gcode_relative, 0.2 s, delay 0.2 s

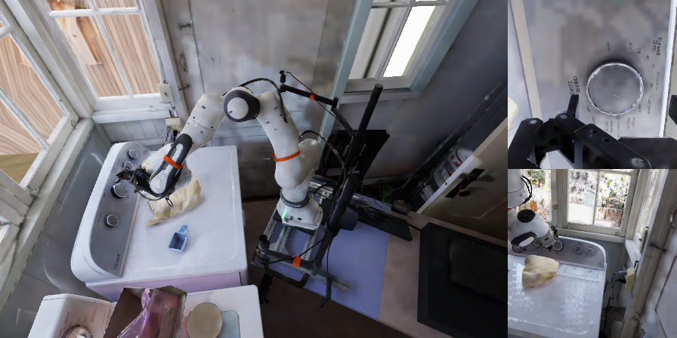R 680 323 149, 68 44 -59, 53 26 81, 88. Camera -124 664 1041, 29 -58 -76, -90 -44 0

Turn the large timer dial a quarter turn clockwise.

G91 G1 X7.9 Y5.2 Z-6.0 A0.4 B0.2 C-0.2 S87.1
